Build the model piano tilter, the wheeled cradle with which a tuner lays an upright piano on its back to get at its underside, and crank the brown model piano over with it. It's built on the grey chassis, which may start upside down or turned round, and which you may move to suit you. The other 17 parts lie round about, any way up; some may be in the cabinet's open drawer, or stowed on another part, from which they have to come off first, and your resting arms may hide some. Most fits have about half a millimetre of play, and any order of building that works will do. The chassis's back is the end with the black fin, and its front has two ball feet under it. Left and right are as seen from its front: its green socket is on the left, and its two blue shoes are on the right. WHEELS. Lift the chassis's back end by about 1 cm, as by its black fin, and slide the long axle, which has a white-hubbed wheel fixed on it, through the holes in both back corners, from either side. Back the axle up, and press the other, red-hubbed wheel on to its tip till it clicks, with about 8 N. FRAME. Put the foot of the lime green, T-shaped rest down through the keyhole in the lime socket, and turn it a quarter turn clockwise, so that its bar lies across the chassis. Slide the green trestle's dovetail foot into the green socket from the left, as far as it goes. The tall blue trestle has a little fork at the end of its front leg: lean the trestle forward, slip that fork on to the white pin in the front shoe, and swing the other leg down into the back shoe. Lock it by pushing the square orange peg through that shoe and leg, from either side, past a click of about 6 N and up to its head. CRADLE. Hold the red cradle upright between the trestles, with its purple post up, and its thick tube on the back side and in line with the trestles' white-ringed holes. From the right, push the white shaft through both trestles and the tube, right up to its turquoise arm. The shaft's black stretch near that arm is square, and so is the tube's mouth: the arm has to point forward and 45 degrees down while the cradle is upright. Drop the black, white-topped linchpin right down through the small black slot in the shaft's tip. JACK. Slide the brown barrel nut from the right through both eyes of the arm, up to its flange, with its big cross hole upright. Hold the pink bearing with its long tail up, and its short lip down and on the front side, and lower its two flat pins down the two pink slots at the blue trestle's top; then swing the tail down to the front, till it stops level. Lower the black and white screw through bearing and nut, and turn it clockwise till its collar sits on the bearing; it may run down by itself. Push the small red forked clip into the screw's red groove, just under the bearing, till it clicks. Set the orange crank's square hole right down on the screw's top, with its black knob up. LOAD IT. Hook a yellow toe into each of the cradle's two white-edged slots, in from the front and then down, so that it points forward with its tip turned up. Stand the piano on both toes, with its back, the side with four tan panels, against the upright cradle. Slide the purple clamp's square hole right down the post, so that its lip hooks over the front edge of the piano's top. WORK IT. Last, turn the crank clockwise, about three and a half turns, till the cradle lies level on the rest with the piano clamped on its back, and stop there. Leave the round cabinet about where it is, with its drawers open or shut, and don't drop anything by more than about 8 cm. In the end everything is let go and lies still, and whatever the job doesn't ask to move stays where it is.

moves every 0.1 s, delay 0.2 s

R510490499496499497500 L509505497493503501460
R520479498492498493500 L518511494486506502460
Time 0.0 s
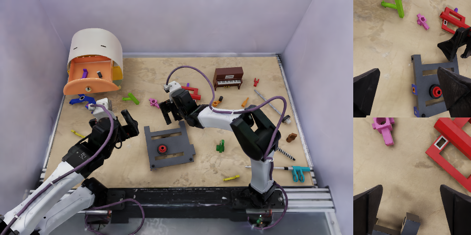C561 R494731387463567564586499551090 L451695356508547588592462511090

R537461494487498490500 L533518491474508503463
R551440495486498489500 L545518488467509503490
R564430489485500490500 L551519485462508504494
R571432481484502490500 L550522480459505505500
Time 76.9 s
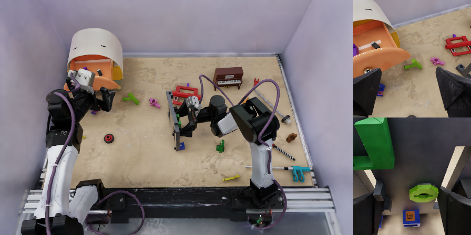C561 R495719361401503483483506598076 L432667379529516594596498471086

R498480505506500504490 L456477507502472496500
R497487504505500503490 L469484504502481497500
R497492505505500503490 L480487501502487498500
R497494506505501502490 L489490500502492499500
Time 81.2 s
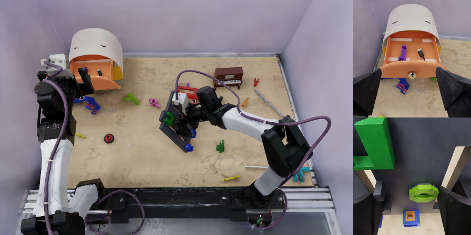C561 R501718361425564516527508596076 L413657383490513599599495510086

R498505489501486477490
R499512488500485476490
R499512487499484476490
R499512488499483477490
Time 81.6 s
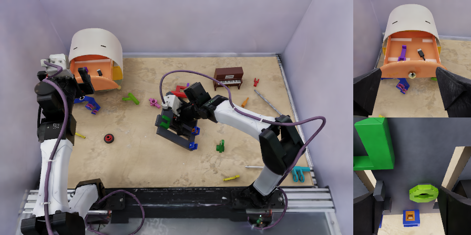C561 R503719360443581514521498598076 L413657383490513599599495510086

R499511488499482478490
R501512488499482478490
R503514486499481477490
R505516485498480476490
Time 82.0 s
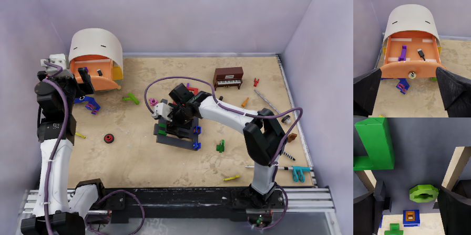C561 R503725360464593509508493599076 L413657383490512599599495510086

R507517484497480475490
R509515485496481477490
R511512485496482478490
R513507485496485481490
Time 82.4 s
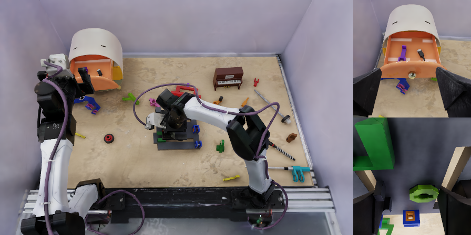C561 R503732359483598507491491599076 L413657383490512599599495510086

R513504485496487483490
R513499485495490487490
R513496485494492490490
R513494485494494492490
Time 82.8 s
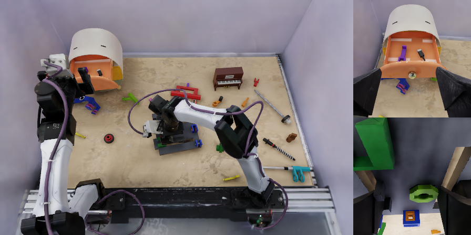C561 R503737360495600508479491597076 L413657383490512599599495510086

R513493485494495493490
R512493485494495493490
R512493485494495493490
R512494485494496493490
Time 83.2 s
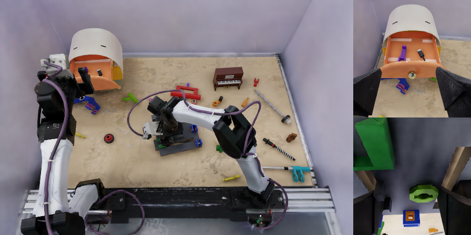C561 R503737360497600508477492597076 L413657383490512599599495510086

R512495486494497494490
R511497488495498495490
R511499490495499496490
R508499493496500497490
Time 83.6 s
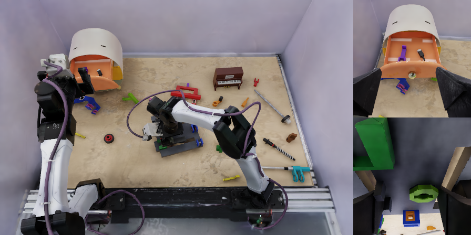C561 R504736358499600506473494596076 L413657383490512599599495510086

R505499495
R502499498
hold
hold
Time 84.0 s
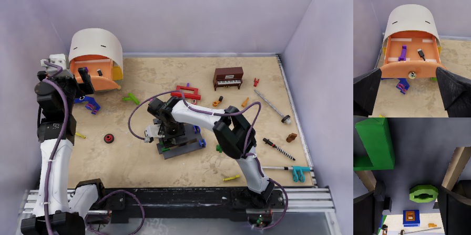C561 R507735356503600503472498596076 L413657383490512599599495510086

hold
hold
hold
hold
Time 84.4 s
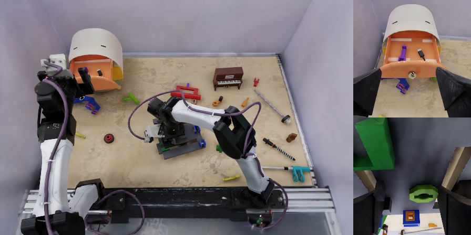C561 R506735356503600503472498596076 L413657383490512599599495510086

R501503501500502501490
R502506501
R501508501
R501510500500502501490
R503513499499503501490
R505515498499503500490
R506517497498503499490
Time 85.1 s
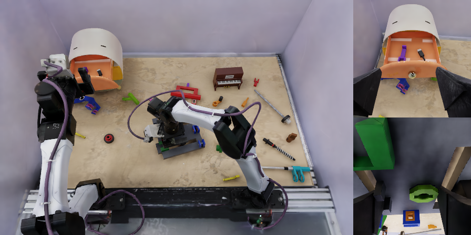C561 R506735356502600503472498596076 L413657383490512599599495510086

R507518498498503499490
R506517499499503499490
R506520499499503499490
R507521498499503498490
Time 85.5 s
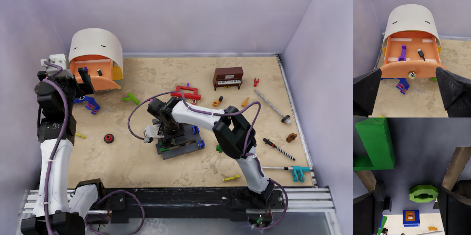C561 R505737356501600503473498596076 L413657383490512599599495510086

R507521499498503498490
R507519499498502498490
R507517499498502498490
R507515498499502498490
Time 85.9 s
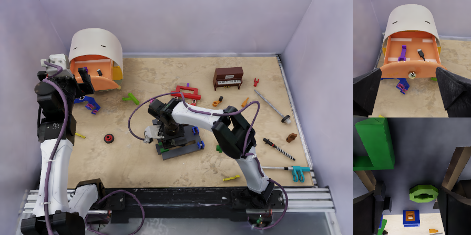C561 R505738356500600503473497596076 L413657383490512599599495510086

R507514498499502498490
R507514498498502498490
R507513498498502498490
R507512498498502498490
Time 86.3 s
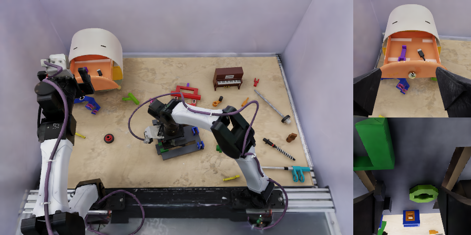C561 R505739356500600503473497596076 L413657383490512599599495510086

R506509498
R503504498499501499490
R500501498499499499490
R500501498499499499514
R500501498499499499508
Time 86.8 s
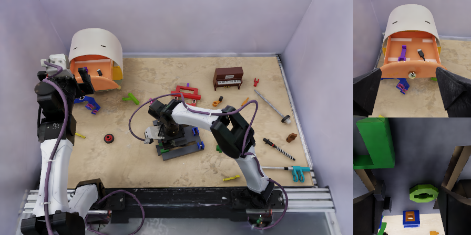C561 R506740356501600502473498596077 L413657383490512599599495510086

R500501498499499499507
hold
R497501501
R497501501
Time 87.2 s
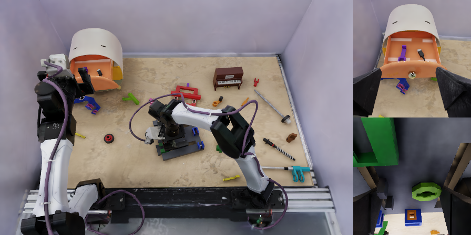C561 R506740356502600501473499596084 L413657383490512599599495510086

R497501501
R498502500
R498502500
R498502500
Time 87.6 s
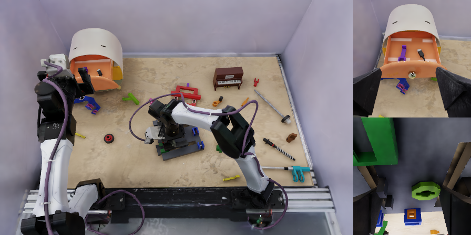C561 R506740356502600501473499596084 L413657383490512599599495510086

R498502500
R499502500
R499502500
R500502500
R500502500
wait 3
R500495500 L501498505493499497460
R500489500 L502495511487498494460
R501478500500502500500 L504493522475496490460
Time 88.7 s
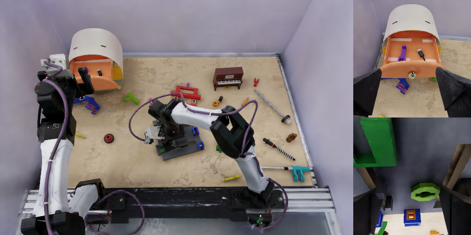C561 R506740356501600501473499596084 L413657383490513599599495510080

R503468500 L504493527467493487483
R510462497501507501500 L506506528459491488487
R516459493502512503500 L507524525453490489500
R524456489503520506500 L510545517452491492500
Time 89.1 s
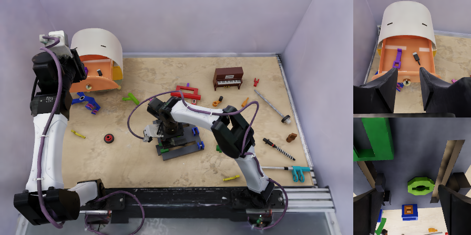C561 R505737357501600502473498596084 L415651394491530595599489513033

R529452488505527509500 L512555510453493494500
R536451486506535512500 L511556499459495497500
R538453485506541515500 L509547494466496498500
R539455484506544517500 L506539492473497499500
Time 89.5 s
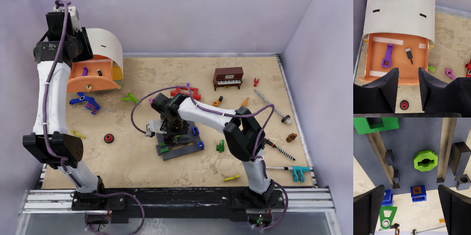C561 R509727354497600505488495599084 L419659409491564576597488521031

R537455485506546519500 L503533493478497500500
R534457485505547520500 L499532496482498500500
R533459485504547521500 L495533499485498500500
R530465486503543519500 L494532499488498500500
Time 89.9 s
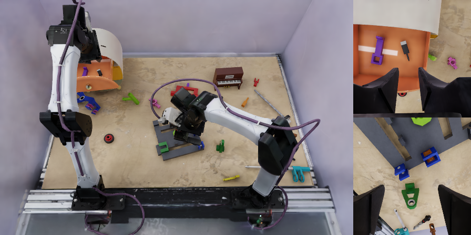C561 R520714349487598514527490596084 L422671413492580560597492524031

R528470486502540518500 L493527500491498500500
R522478489501532514500 L495519499494499500500
R518484490499526512500 L495516501495499500500
R512492493499518507500 L495514501496499500500
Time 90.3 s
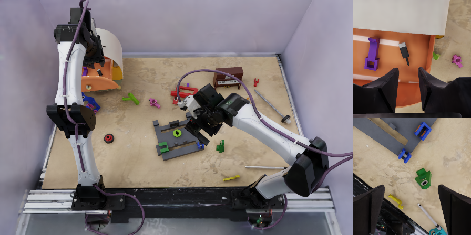C561 R528702345477594525562494578084 L422680415492585552597494525031

R508498495498512504500 L495510500497498500500
R506501495499507502500 L495505498
R505502496499505501500 L495503497
R505502497500504501500 L495502496
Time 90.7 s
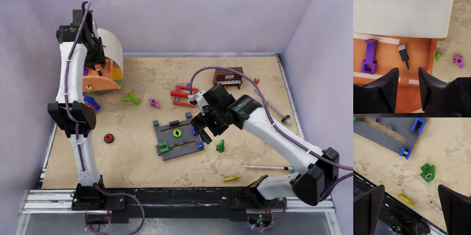C561 R530699344474592529574499568084 L422684416492586550597495525031

R505501498500504501500 L495501496
R504500498501503501500 L495501496
R503497500501502501500 L495501496
R501498501 L496501496
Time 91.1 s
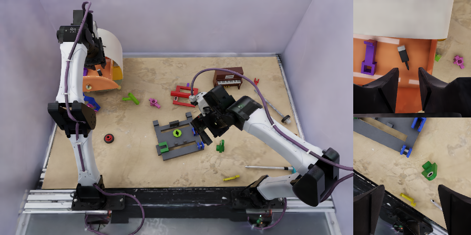C561 R531700343475593528576501565084 L421684416492586550597495525031

R500499502 L497501496
L499501497
L500501497
L500500498
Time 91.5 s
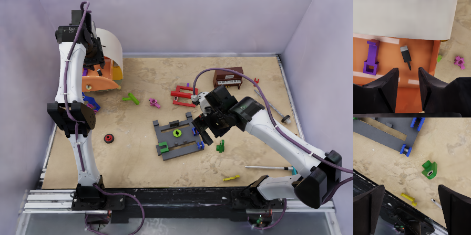C561 R531699343474592529576501565084 L420684415491587549596494527031

hold
hold
hold
L500499502
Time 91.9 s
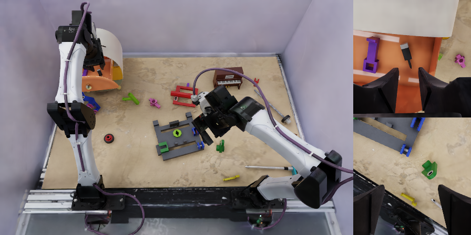C561 R531699343474592529576501565084 L420684415491587548596495527031

L500499502
L500499502
L500499502
L500499502
L500499502
L500499502
L500499502
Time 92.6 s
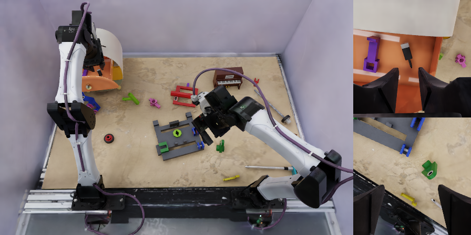C561 R531700343474592529576501565084 L420685414491587548596495527031

L500499502
L499506505
L497514507
L498514506
L497516505
L496507506
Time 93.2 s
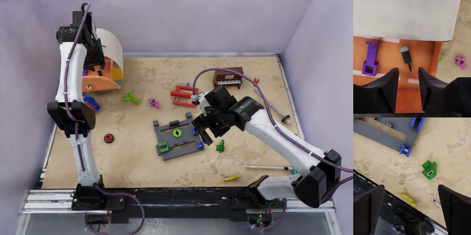C561 R531700343474592529576501565084 L420687416491588547596495527031

L496507506502500500500
L496505504
L497502503
L497505502
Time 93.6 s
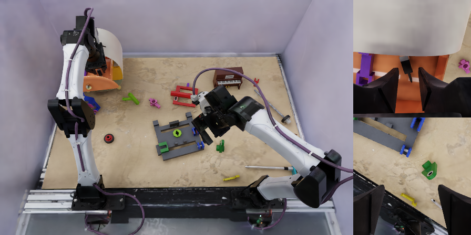C561 R531699343474592529576501565084 L419692418491588546596495528031

L497507501
L497506501
L497505501
L498503499
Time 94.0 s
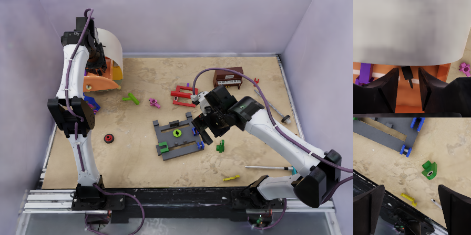C561 R531699343474592529576501565084 L419694419491588547596495528031

L499501498
L499501496
L499501494
L499502494
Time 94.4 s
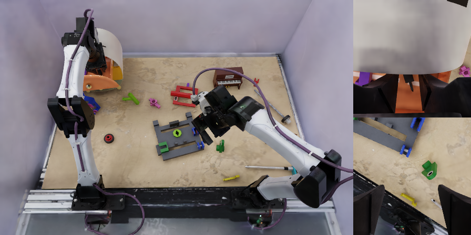C561 R531699343474592529576501565084 L418695420490587549596495528031

L499501494
L499501494
L499501494
L500502494
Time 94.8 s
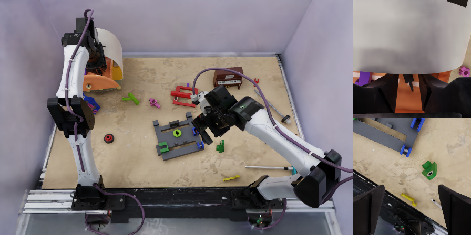C561 R531699343474592529576501565084 L418695421490587549596495528031

L500502494
L500501495
L500501496
L500502496
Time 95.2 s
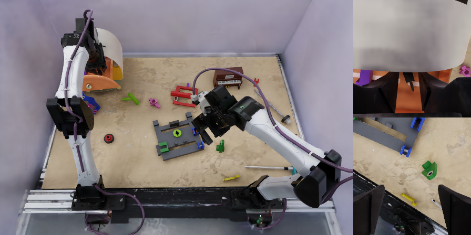C561 R531699343474592529576501565084 L418695420491587549596495527031

L500501496
L500501497
L500501497
L500501498
L500501498
hold
